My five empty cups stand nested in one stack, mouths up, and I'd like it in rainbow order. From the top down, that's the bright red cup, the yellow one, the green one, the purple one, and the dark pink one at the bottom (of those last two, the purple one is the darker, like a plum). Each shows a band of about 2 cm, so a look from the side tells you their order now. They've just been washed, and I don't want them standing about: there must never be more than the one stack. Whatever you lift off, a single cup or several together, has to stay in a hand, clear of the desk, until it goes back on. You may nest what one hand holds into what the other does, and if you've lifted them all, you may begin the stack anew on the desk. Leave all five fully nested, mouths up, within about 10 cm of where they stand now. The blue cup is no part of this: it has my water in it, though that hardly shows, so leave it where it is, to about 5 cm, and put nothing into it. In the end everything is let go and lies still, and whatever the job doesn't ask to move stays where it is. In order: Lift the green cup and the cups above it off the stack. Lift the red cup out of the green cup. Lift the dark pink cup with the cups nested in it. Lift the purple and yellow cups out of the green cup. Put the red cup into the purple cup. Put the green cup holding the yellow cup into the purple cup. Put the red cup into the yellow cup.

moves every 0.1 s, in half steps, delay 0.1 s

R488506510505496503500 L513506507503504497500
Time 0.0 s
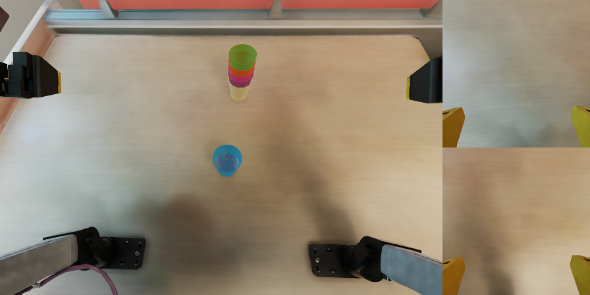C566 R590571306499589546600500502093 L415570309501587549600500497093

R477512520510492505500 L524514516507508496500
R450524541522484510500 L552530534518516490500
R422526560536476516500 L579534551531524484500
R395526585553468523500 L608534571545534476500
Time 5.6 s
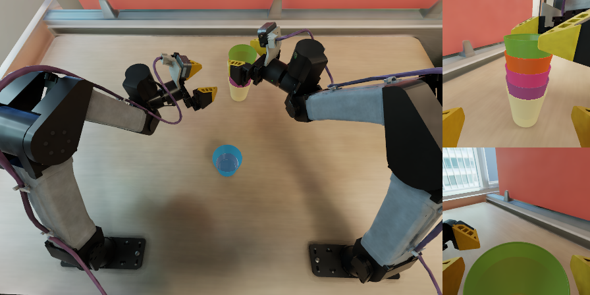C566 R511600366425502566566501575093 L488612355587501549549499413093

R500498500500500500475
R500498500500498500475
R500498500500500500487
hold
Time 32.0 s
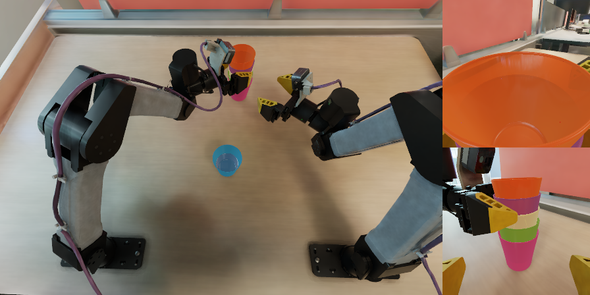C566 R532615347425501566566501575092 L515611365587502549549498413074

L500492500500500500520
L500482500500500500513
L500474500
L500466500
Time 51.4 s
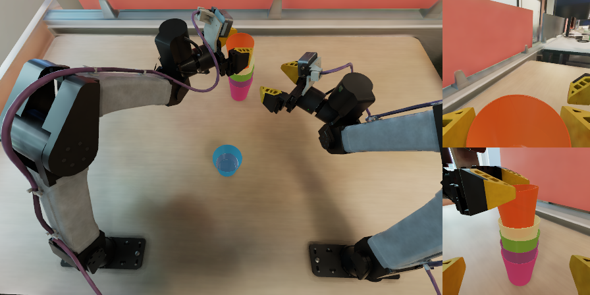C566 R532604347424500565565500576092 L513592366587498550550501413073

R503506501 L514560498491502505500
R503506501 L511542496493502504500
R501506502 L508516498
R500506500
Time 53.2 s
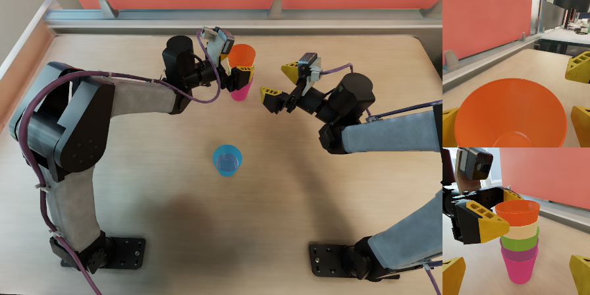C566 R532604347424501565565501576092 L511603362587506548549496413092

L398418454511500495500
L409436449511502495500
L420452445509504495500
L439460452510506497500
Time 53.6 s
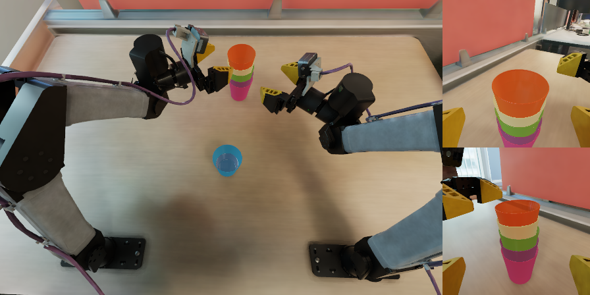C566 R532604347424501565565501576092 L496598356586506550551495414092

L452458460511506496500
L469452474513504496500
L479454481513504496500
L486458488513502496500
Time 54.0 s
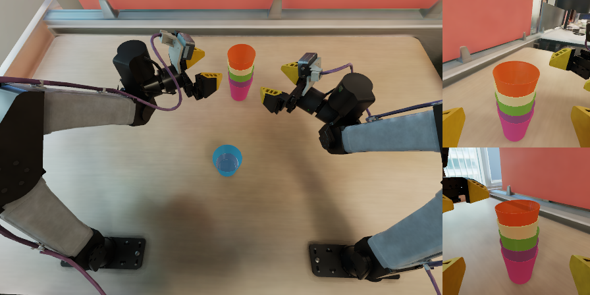C566 R532604347424501565565501576092 L492598352587506549549495413092

L484460490511502496500
L484462490511502496500
L485462492511500496500
L487464493510500497500
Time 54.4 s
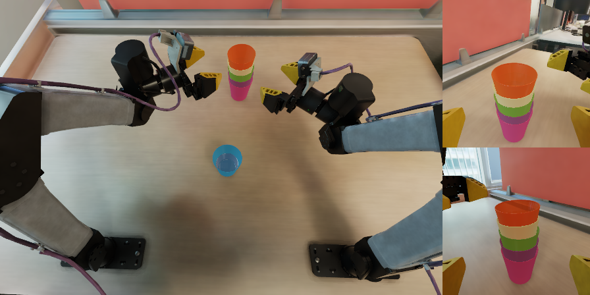C566 R532604347424501565565501576092 L491596351587504549549496413092

L492476496508500498500
L497490497
L498504501
L498508501
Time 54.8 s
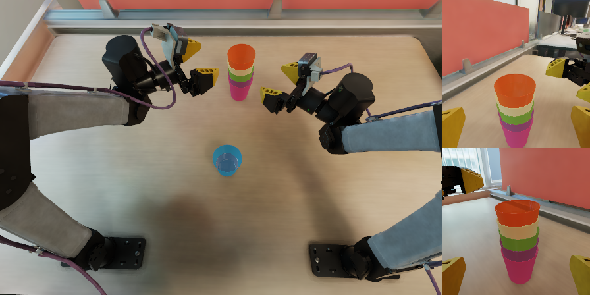C566 R532604347424501565565501576092 L490592351588501548548499412092

L499506503
L501506502
L501506502
L501506502
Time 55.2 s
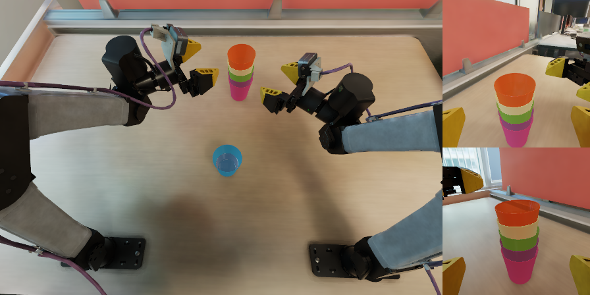C566 R532604347424501565565501576092 L490592351588501548548499412092

L501506502
L501506502
L501506502
L501506502
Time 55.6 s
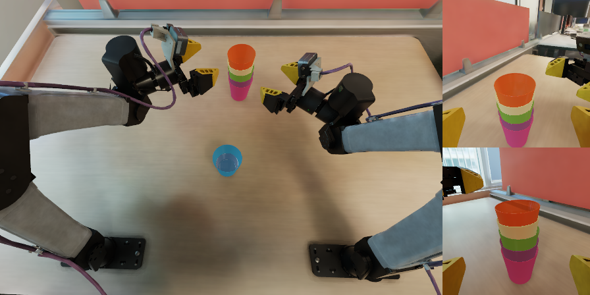C566 R532604347424501565565501576092 L490592351588501548548499412092

L501506502
L501506502
L501506502
L501506502
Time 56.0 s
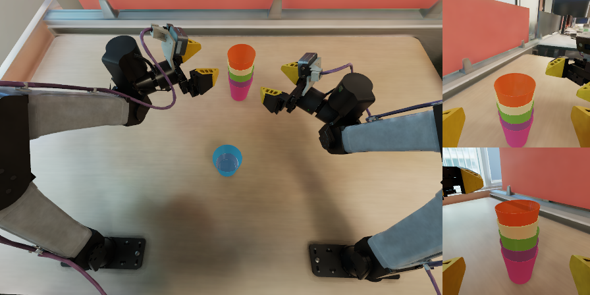C566 R532604347424501565565501576092 L490592351588501548548499412092

L501506502
L501506502
L501506502
L501504502
L501504502
L501504502
L500504500
L500504500
L500504500
L500504500
L500504500
L500504500
done
